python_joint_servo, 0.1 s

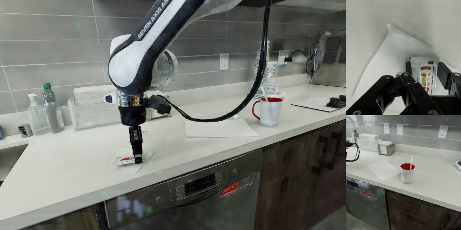R joints 9 28 22 -108 -15 135 -42, 551 313 22, 0 1 -100, -99 16 0, 41. Camera 42 398 314, 88 -36 -31, -40 -92 -5
arm.servo_j([0.150, 0.481, 0.387, -1.892, -0.261, 2.358, -0.731])
arm.gripper.move(0.041)

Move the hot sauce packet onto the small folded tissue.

arm.gripper.move(0.006)
